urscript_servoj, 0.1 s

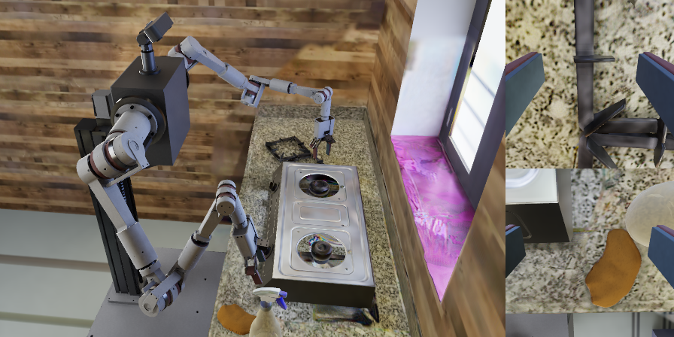R joints 123 -68 -83 -118 28 135 9, 403 -408 186, 29 1 -96, -2 -100 -2, 78. L joints -131 -61 135 -78 -47 93 28, 607 454 61, 1 -1 -100, -84 -54 0, 63. Camera 479 -1310 1176, -9 82 -56, 99 11 0
servoj([2.1553, -1.1789, -1.4465, -2.0659, 0.4941, 2.3642, 0.1529]) # right
rq_move(0) # right
servoj([-2.2880, -1.0588, 2.3575, -1.3548, -0.8174, 1.6151, 0.4831]) # left
rq_move(51) # left

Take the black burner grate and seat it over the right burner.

servoj([-2.2521, -1.0780, 2.3654, -1.2924, -0.7896, 1.5488, 0.5086]) # left
rq_move(46) # left
